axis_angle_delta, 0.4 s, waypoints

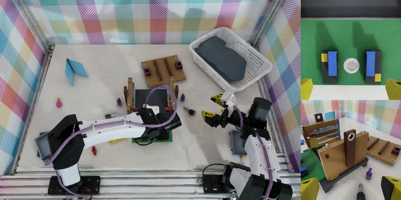R 259 -227 190, 59 78 -21, 80 -60 1, 69. L 190 -2 102, 35 0 -94, 0 -100 0, 82. Camera -159 -6 967, 50 1 -87, -1 -100 -1

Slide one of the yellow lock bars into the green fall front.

right position: 0.0 0.0 0.0; gripper: 6.9
left position: 0.0 -0.1 -0.4; rotation: -0.99 0.04 -0.15 0.3; gripper: 8.3
